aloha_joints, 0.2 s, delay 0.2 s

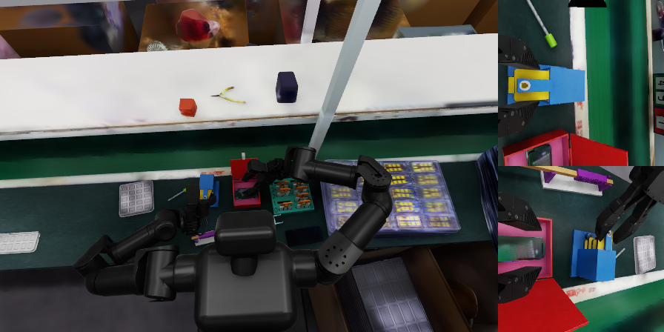R joints -87 -51 102 -114 -58 32 29, 405 -10 99, 0 62 -79, 100 1 1, 58. L joints -5 66 -33 -145 96 26 71, 372 172 90, 64 -4 -77, -6 -100 -1, 49. Camera -108 -19 1274, 47 -1 -89, -6 -100 -2
[-0.092, 1.145, -0.573, -2.536, 1.667, 0.458, 1.243, 0.46, -1.512, -0.898, 1.777, -1.995, -1.008, 0.550, 0.505, 0.54]

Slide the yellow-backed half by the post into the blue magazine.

[-0.134, 1.118, -0.577, -2.499, 1.685, 0.488, 1.238, 0.28, -1.512, -0.898, 1.777, -1.995, -1.008, 0.550, 0.505, 0.55]
